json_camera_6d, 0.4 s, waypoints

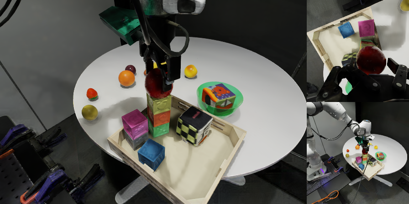R 12 -53 450, 2 75 66, -48 -57 67, 85. Camera 461, -2 -75 -66
{"arm": {"position": [0.012, -0.053, 0.450], "rotation": [-0.876, 0.334, -0.349, -0.482, -0.570, 0.665], "gripper": 0.085}}

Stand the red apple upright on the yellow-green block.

{"arm": {"position": [0.011, -0.069, 0.435], "rotation": [-0.874, 0.336, -0.351, -0.485, -0.571, 0.662], "gripper": 0.088}}
